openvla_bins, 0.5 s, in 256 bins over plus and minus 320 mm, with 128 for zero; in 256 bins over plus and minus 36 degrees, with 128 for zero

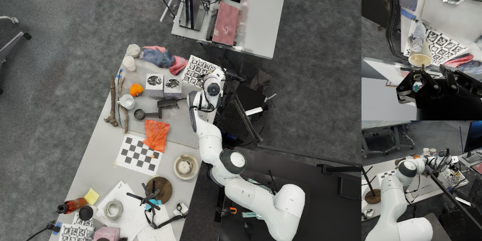R 178 -301 1423, 3 -42 91, -100 4 5, 53. Camera 1437, 0 -23 -97

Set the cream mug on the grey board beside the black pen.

128 131 139 127 128 128 98
